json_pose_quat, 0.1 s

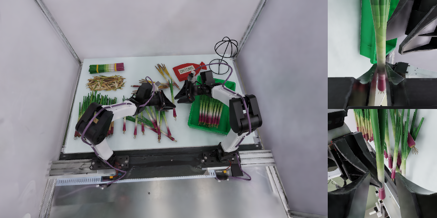R 313 -82 138, 14 89 -43, 1 -44 -90, 42. L 272 -49 131, 22 -88 -43, 1 -43 90, 13. Camera -169 13 963, 45 -1 -89, -5 -100 -1
{"right": {"position": [0.313, -0.082, 0.138], "rotation": [0.530, -0.845, 0.036, -0.063], "gripper": 0.042}, "left": {"position": [0.272, -0.049, 0.131], "rotation": [0.528, 0.842, 0.063, 0.089], "gripper": 0.013}}

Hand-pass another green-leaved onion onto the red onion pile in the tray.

{"right": {"position": [0.316, -0.069, 0.135], "rotation": [0.534, -0.842, 0.038, -0.068]}, "left": {"gripper": 0.012}}
